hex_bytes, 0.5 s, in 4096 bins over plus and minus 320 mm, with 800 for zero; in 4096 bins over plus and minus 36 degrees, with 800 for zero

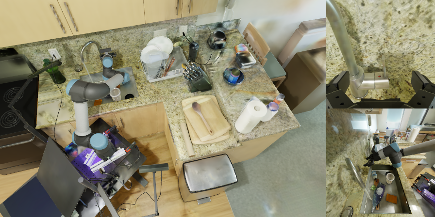R -497 1377 1377, -22 51 83, 97 1 25, 84. Camera 1592, 0 86 51, 100 0 0

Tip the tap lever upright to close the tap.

7FF80180A800800800013
